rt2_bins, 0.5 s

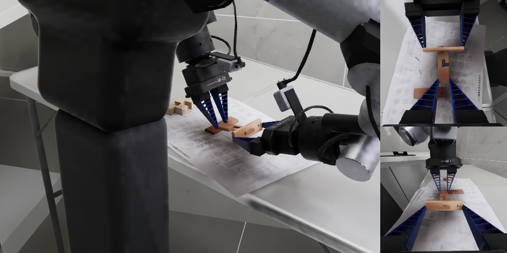R 270 -85 53, 5 98 -21, 100 -5 1, 90. L 275 0 44, -3 -53 -85, -100 5 0, 28. Camera -636 -734 643, 66 60 -46, 67 -74 0

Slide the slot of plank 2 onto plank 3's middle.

0 128 137 124 128 128 128 61 128 128 126 128 128 128 213
